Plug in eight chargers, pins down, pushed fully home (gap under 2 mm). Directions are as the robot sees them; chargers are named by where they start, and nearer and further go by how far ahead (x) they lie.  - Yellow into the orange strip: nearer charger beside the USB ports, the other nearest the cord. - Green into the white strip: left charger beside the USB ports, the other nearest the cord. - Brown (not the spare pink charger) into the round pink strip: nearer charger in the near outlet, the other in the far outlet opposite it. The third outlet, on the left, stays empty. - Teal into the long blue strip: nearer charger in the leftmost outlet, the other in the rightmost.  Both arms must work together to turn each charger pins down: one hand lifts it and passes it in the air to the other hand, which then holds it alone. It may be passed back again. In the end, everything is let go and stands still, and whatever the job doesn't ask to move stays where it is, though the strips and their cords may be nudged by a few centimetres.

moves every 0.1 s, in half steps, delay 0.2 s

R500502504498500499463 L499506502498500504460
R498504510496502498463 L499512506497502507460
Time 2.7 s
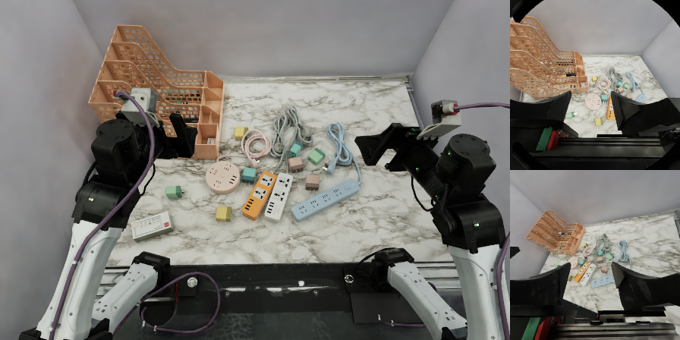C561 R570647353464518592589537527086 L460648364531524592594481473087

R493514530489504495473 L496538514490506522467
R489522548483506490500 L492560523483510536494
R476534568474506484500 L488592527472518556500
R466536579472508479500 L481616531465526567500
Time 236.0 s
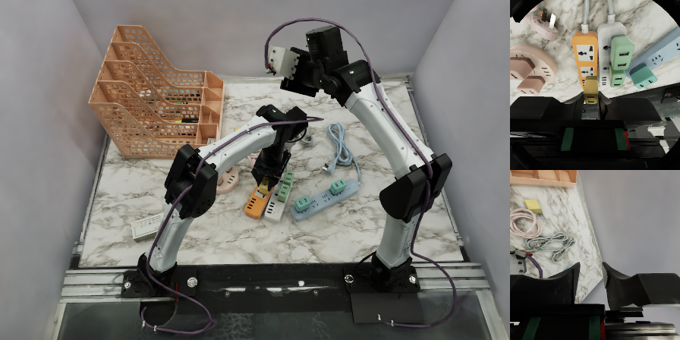C561 R536661414462561570524434571046 L513716360502600495590496456026

L498504499
hold
hold
hold
L499502502
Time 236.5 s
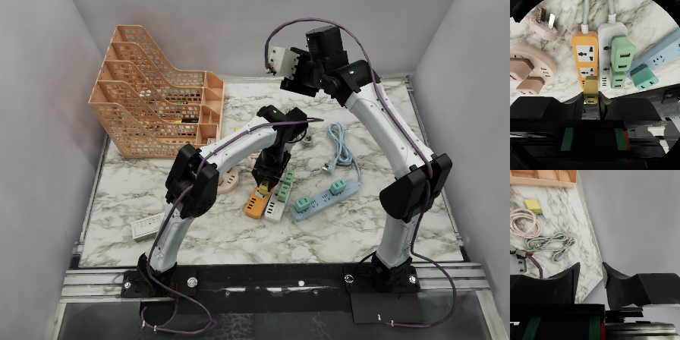C561 R536661414462561570524434571046 L513717360501600495590497456026

L499504502
L499510502
L499516502500498500490
L502516501
L503514503
L504508502
L503506503
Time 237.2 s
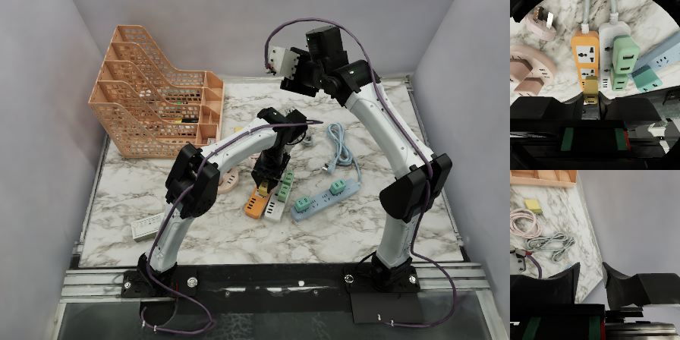C561 R536661414462561570524434571046 L513719360501600495590497456026

hold
hold
hold
hold
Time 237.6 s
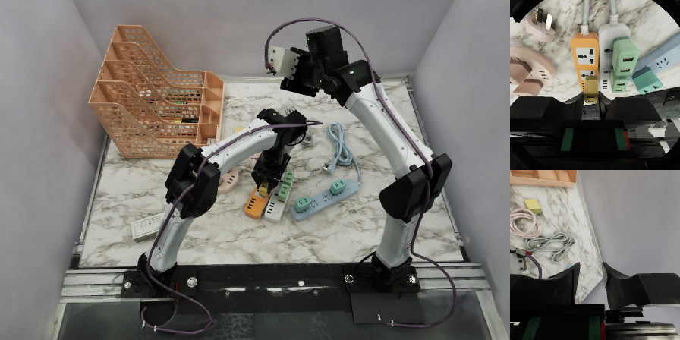C561 R536661414462561570524434571046 L513720360501600495590497456026

L502504501
L502506501
L500508500
L500508500
L500510500
L500510500
L501512498
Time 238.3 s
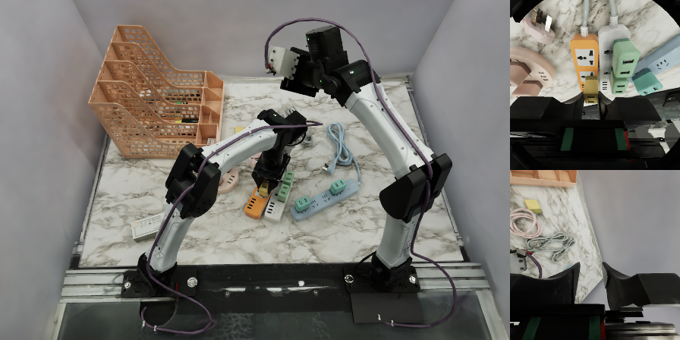C561 R536661414462561570524434571046 L513721360501600495590497456026

L501516498
L500516500
L500522500
L500524500
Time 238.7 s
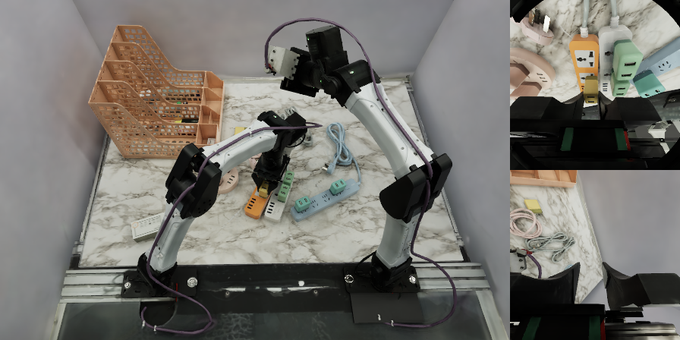C561 R536661414462561570524434571046 L513722360501600495590497456026

L500522500
L500528500
L500534500
L501532498
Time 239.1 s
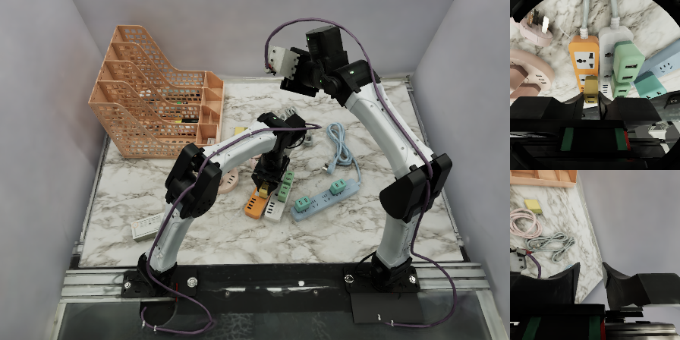C561 R536661414462561570524434571046 L513723360502600495590497456026

L500534500
L500542500
L500542500
L500550500
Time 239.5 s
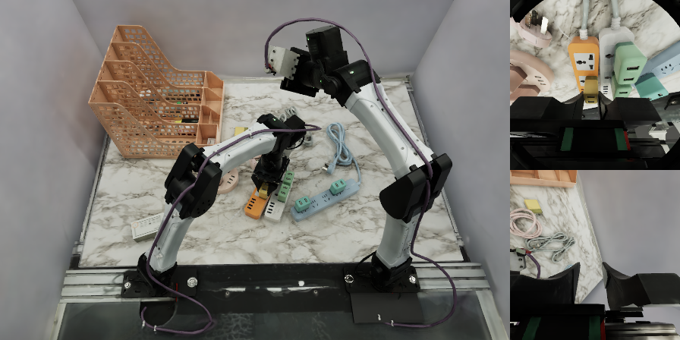C561 R536661414462561570524434571046 L513724360502600496590496456027

L500558500
L502558501
L503564499
L503572499496500505490
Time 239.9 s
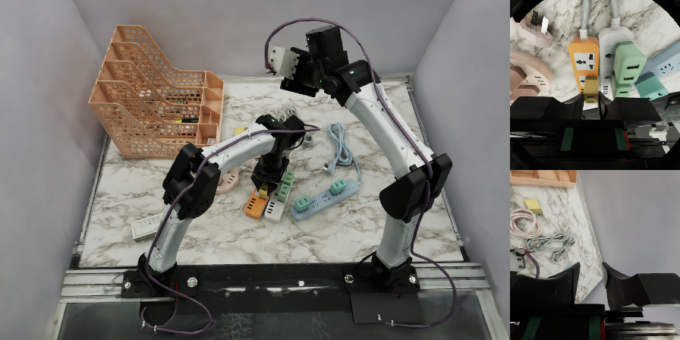C561 R536661414462561570524434571046 L513724360503600497590496456027

L500500500500500500490
hold
hold
hold
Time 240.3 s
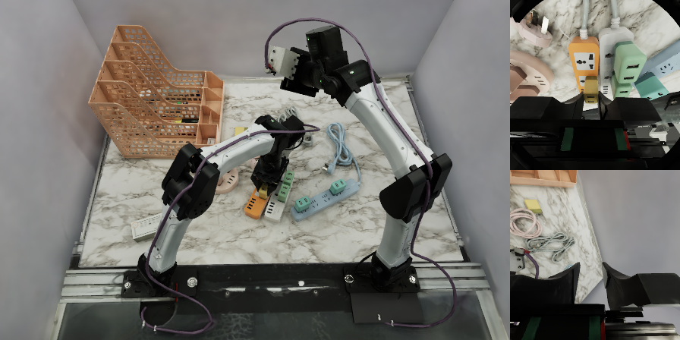C561 R536661414462561570524434571046 L513724360503600497590496456027

L501502498500500500515
L501502498500500500515
L500504500500500500514
hold
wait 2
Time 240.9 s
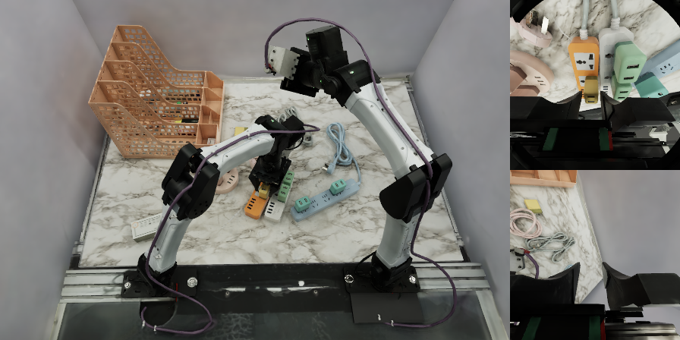C561 R536661414462561570524434571046 L513724360504600497590496456040

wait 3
L500492500
L500482500
L499456506500502500500
L497428512501506498500
L482420558504526491500
L463430595506546483500
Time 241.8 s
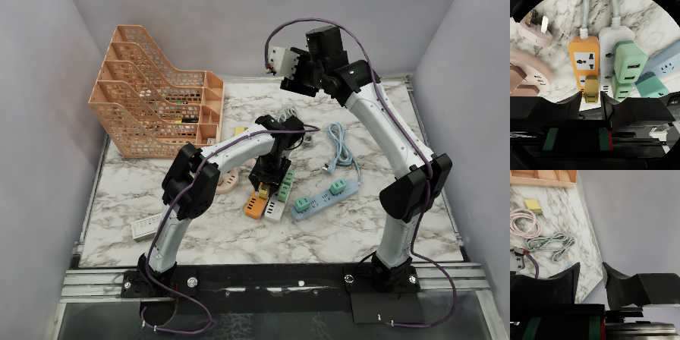C561 R536661414462561570524434571046 L513722360504600497590496456040

L435456629508564482518
L422476642511576481518
L427488636518590480513
L444488633523600478500
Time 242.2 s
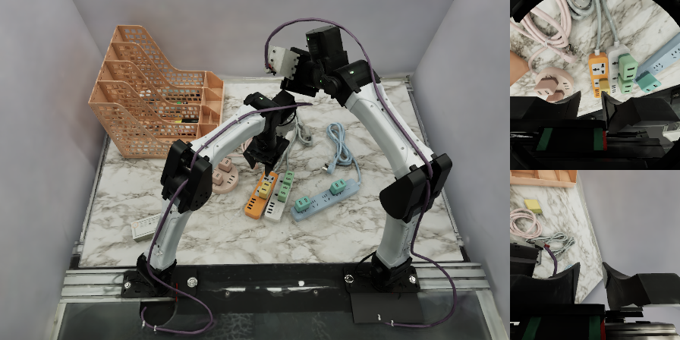C561 R536661414462561570524434571046 L506715379511599502580493441057

R496498498501498498500 L462488628532608477500
R491496496502496495500 L477490632542612475500
R475488488505492485500 L490496627548616478500
R460480482508488473500 L505498628554618478500
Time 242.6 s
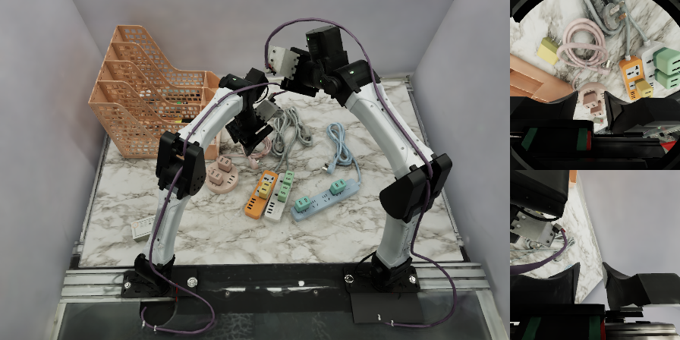C561 R536661414462561570524433571046 L497716395518598504555494416057

R443474472511484466500 L517500626553614480500
R434480467512482459500 L523504623552610482500
R453506474504488462500 L525506590533582486500
R474518486500494467500 L522510554516556490500
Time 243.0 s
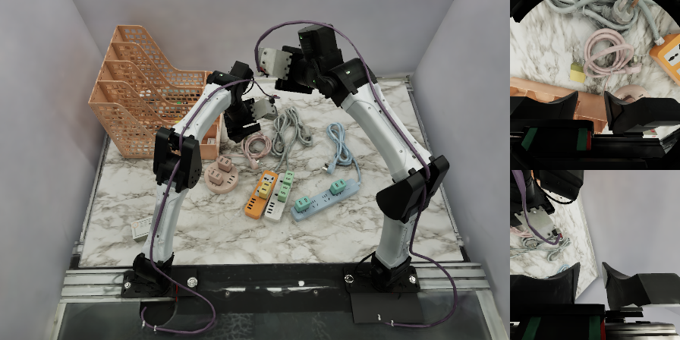C561 R529654410463559572511426566046 L494720413529595511503510401057

R493522497497500477500 L519506522503534493500
R502520501497502483500 L514504493496522494500
R498518499496502489500 L510492487497514492500
R494516499497500492500 L509484489498510490500
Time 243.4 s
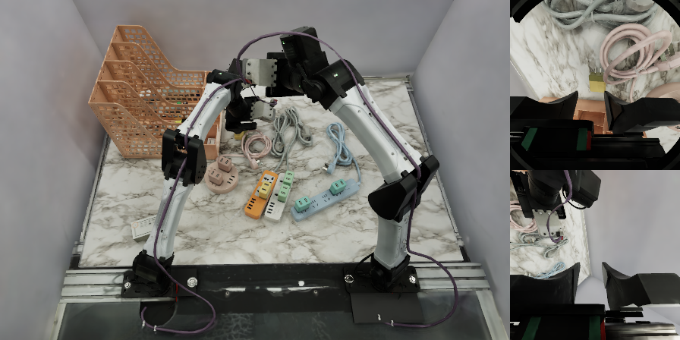C561 R527654409468561572501424565046 L496726421531594510484516403057

R491514500 L510480492500510491500
R489514499 L513468500503508488500
R489514499 L513468500503508488500
R493512501 L513468500503508488500
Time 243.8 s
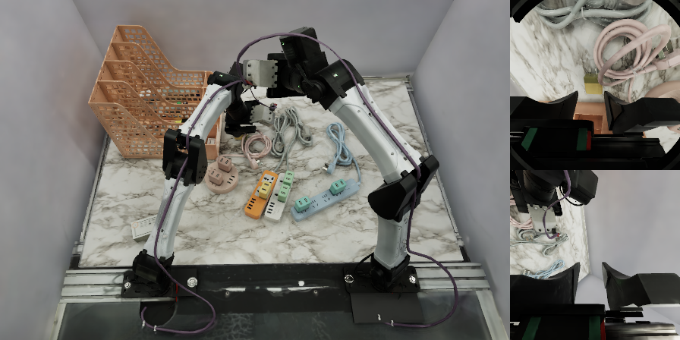C561 R527654408469562572500424565046 L495728419530595508482514403057

R497508501 L511468501504506491500
L506470501503504493500
R502496501 L503474503504502495500
R502494501 L499478502
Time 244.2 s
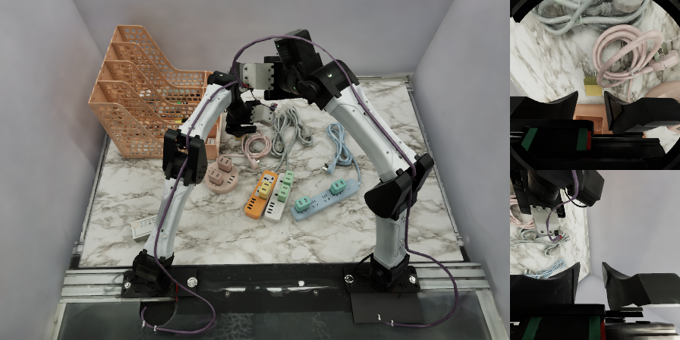C561 R526657408470564571498425566046 L497727419534594506480514403057

R502496501 L497484503
L497486501
L497490501
hold
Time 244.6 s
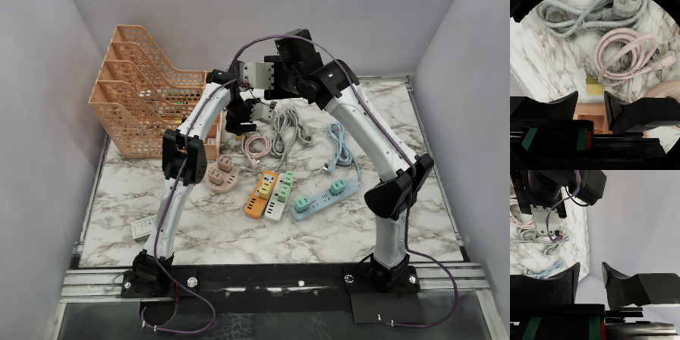C561 R526656409470564571498425566046 L497724419536593508480516403057

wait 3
L499506502500492500500
L500512500500486500500
L500528500500482500500
L501538503502480501500
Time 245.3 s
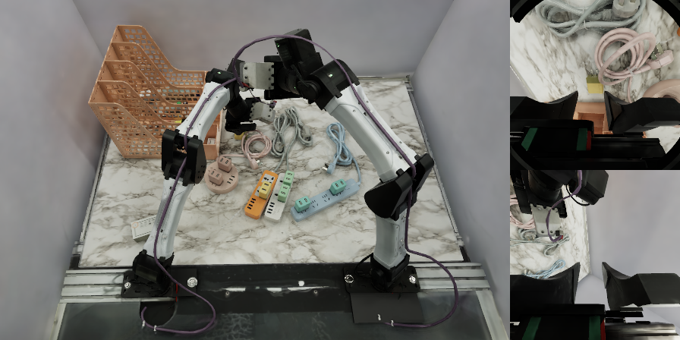C561 R526656409470564571498425566046 L497724419536593508480515403057

L504538511504482500500
L505538513506486501500
L504534515506490501500
L506530511505492502500
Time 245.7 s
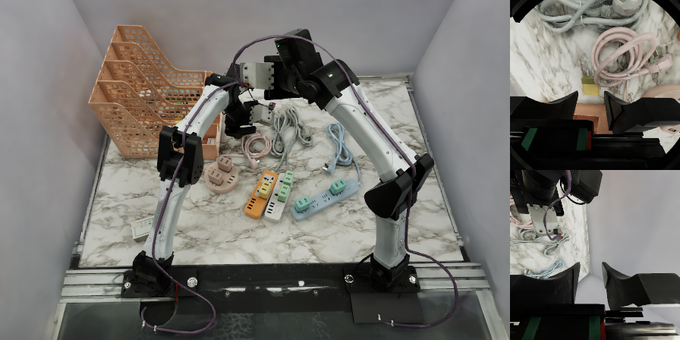C561 R526656409470564571498425566046 L496728418536593509487514402057

L506526511505494502500
L503524508503494503500
L502528505503494503500
L501532503501496503500
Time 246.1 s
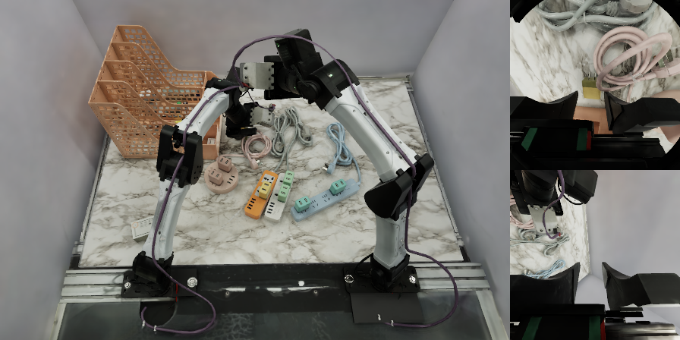C561 R526656409470564571498425566046 L497730419536593510488516402057

L502532501500496504500
L502524501
L504520502
L504520502
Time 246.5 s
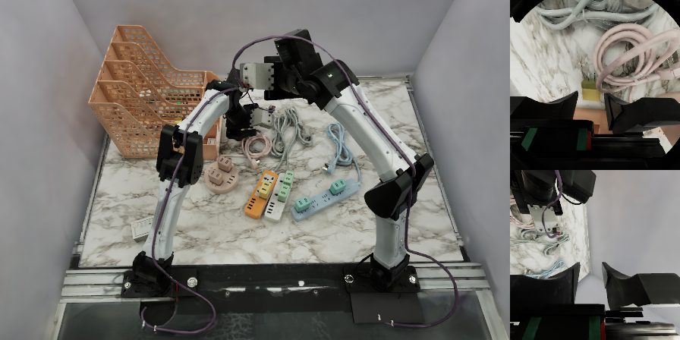C561 R526657408470564571498425566046 L496732419536593511488516402057

L504520502
L504520502
L502520501
L498518499
L499516497
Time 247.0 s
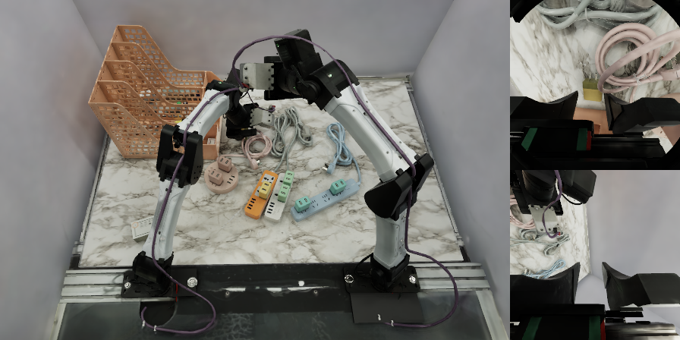C561 R526657408470564571498425566046 L496732420535593512489517402057

L500512496
L502512496
L502508496
L503506497
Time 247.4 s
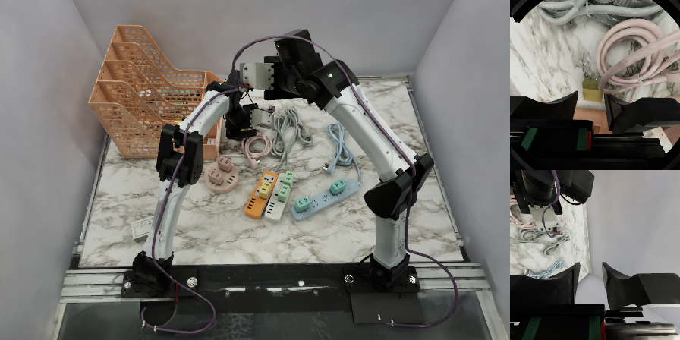C561 R526656409470564571498425566046 L496733420534593513491517402057

L503506497
L503506497
L503506497
L503506497
L502506496
L502506496
L501506498
L502506496
L501504498
L501504498
L501504498
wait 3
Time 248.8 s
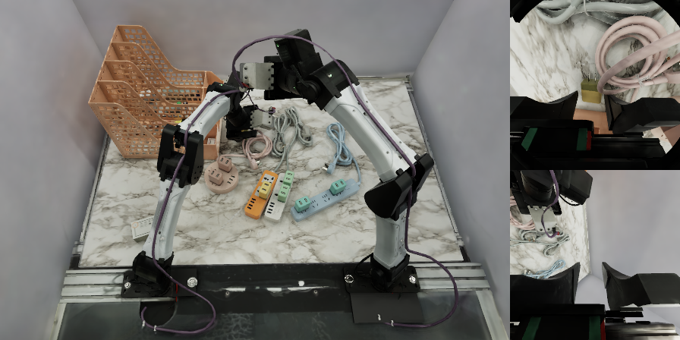C561 R526656409470564571498425566046 L496734420534593512490516402057

hold
L500496500501500498460
L500496500501500498460
L500496500501500498460
L499496502501500498460
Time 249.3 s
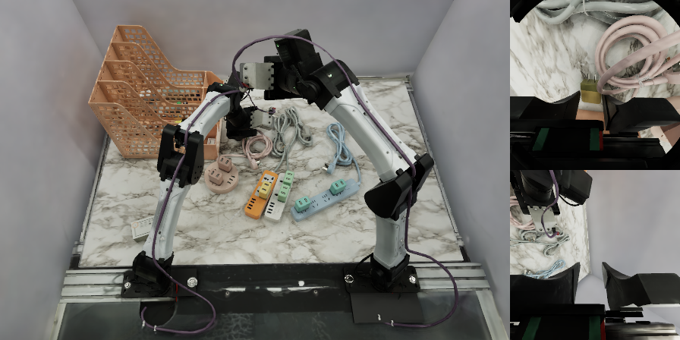C561 R526656409470564571498425566046 L496734419534593512490516402045

L499498502501500498460
L499498502501500498460
hold
hold
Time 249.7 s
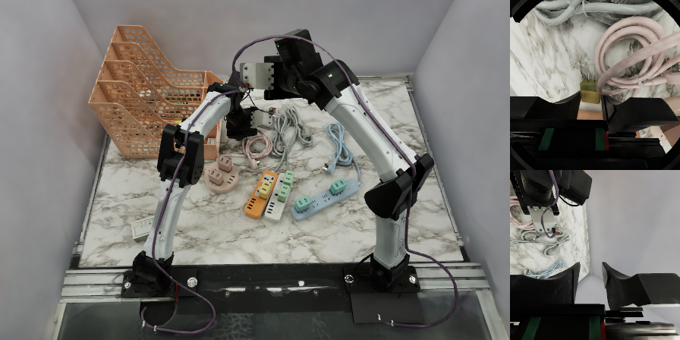C561 R526656409470564571498425566046 L496734419534593512490516402043

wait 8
L500492500
L497484501
R502506501499500497500 L491464505
R504512500499500493500 L485442509
R511534501497502477500 L483414494488482492490
R517552501496502461500 L474402484476462485490
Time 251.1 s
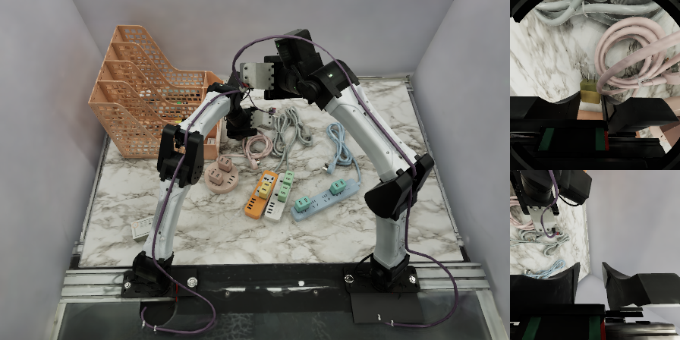C561 R526657408470564571498425566046 L497732419536593511490516402043

R516576494494500436500 L469420453455438477490
R506600481490496416500 L469444429435422473490
R475620458488484402500 L478456413421414471490
R452632441485476392500 L492436413420410468490
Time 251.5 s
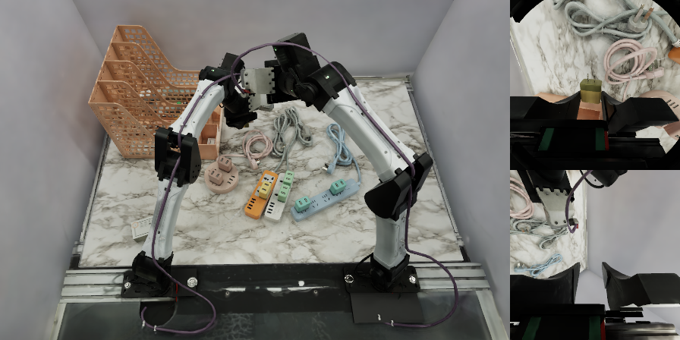C561 R529659408482566573485425565046 L495718418544589510510506401043

R433616421489468398500 L502420418423408467490
R422588412496464408500 L509412423423406467490
R417566403501462417500 L510406425420408468490
R416554400504460425500 L512404431417410469490
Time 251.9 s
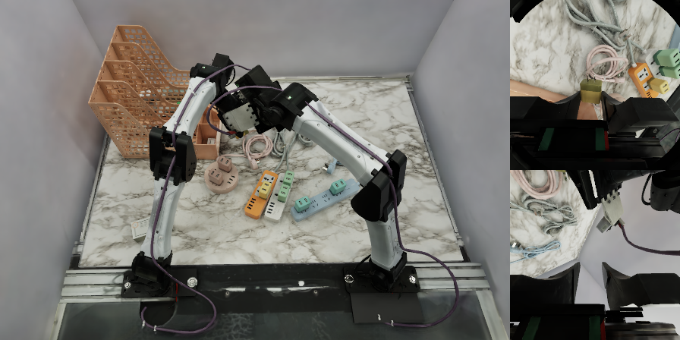C561 R519672399498573569451440563046 L495716409554584498543471414043

R419556397507460426500 L511410437415412470490
R424558397509460427500 L510420439410414470490
R447564432509468436500 L511422446409418472490
R466568469509478447500 L513420457411420473490
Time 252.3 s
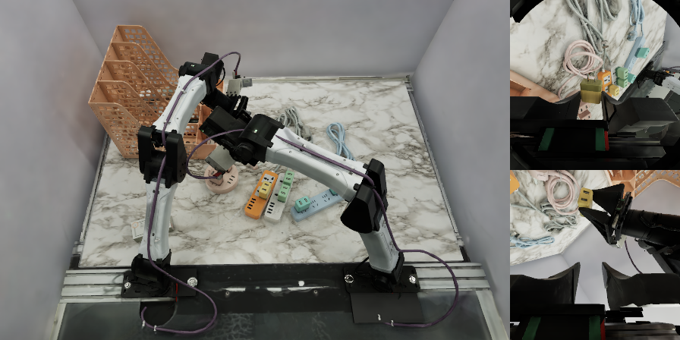C561 R501677381501570572421457544046 L496706398568573491565434463043

R494562504506490459500 L511422470423430476490
R503550523506496472500 L509430476430440479490
R503536521505500478500 L506440487450456484490
R507530519504502482500 L502450495466468489490
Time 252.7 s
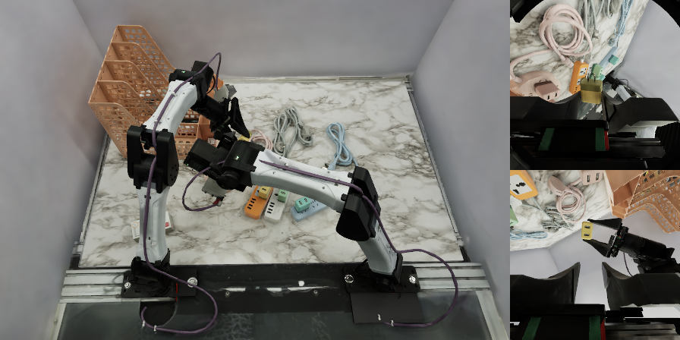C561 R495683375503568574411469533046 L497701390578561489562423516043

R507522514503502484500 L499462502481480494490
R507522510503502484500 L497468503491488496490
R507524510503504484500 L494472504499492497490
R507524510503504484500 L492474503
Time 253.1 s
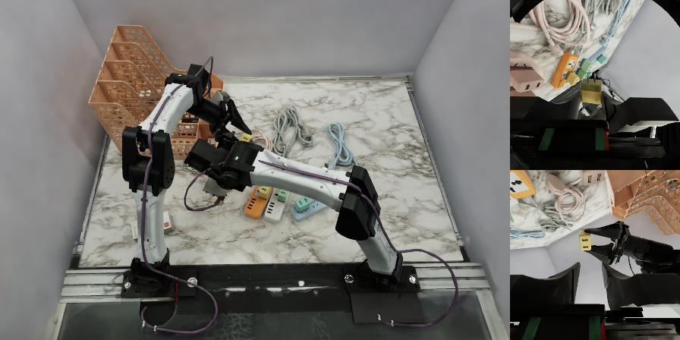C561 R495683377504567574410470532046 L498698389582556489556424533043

R507524508502504486500 L492476503
R506516505501502489500 L493478501
R508500501501502494500 L496484500
R507492499 L498492499
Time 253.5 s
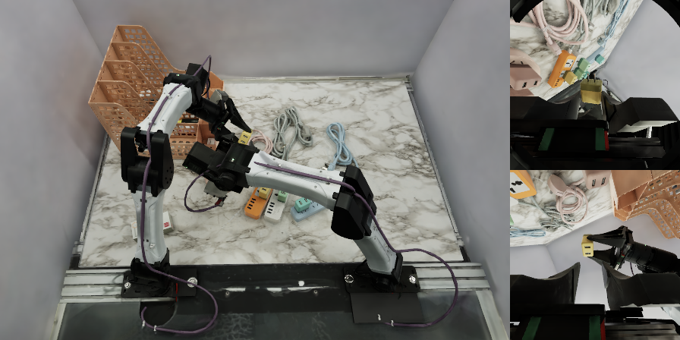C561 R495687378508566575409474533046 L498696390583555491554424535043

R504492500
R501494498
R498496499
hold
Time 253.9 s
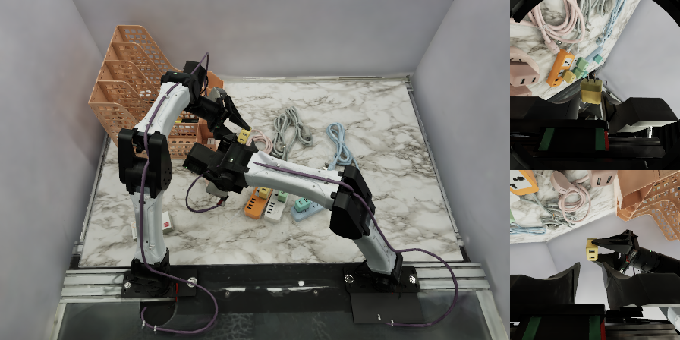C561 R496687378510565575409476533046 L497694390583555492554423535043

hold
hold
hold
hold
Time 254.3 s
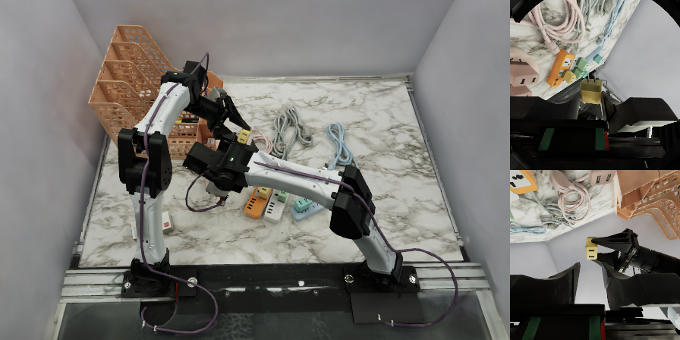C561 R496686378510565575409476533046 L497694389583555492554424535043

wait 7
L501504503
L501504503
L499504502
L500506500
L500508500
L500508500
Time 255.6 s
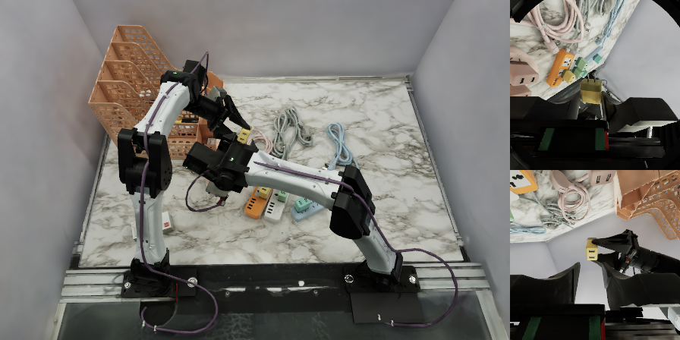C561 R496686378510565575409476533046 L498693390583555492554423534043

R499502502 L500506500
R500502504 L500506500
R501506512498500504500 L500506500
R502510521 L500506500
R502516529499498506500
R503520532
R501524527
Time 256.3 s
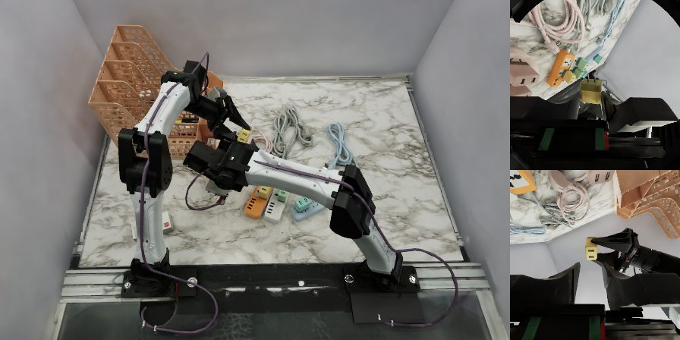C561 R496686379509565575409474534046 L498694390583555492554424535043

R499514517
R498512514
R499516513
R501520516
